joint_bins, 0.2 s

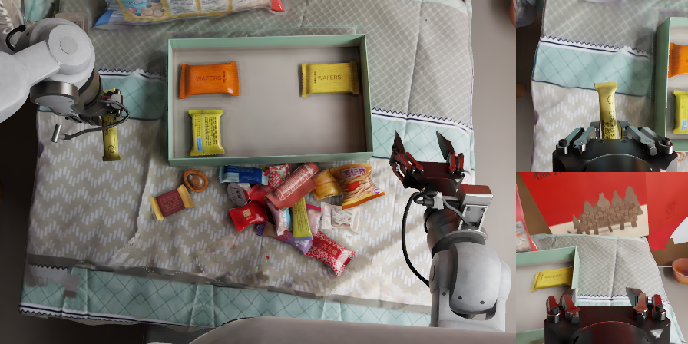R joints -88 86 38 106 7 -24 -12, 431 -233 112, 82 12 -56, 6 -99 -12, 69. L joints -3 -37 68 -89 -139 35 -52, 423 281 92, 1 -1 -100, 12 -99 2, 23. Camera 117 9 1176, 21 1 -98, 7 -100 0

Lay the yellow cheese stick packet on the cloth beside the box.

128 128 128 128 128 128 128 201 119 129 142 142 135 136 149 59
